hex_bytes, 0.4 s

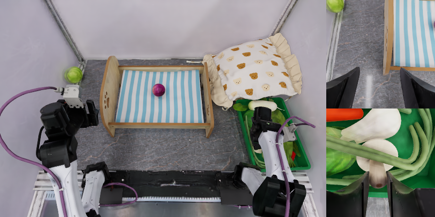R 413 871 310, 55 83 9, 5 7 -100, 28. L -306 648 366, 1 44 90, 100 0 -2, 67. Camera 949, -2 87 50, 100 3 0

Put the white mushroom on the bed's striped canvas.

8D97E776E815553839FFF80080080080080080036A
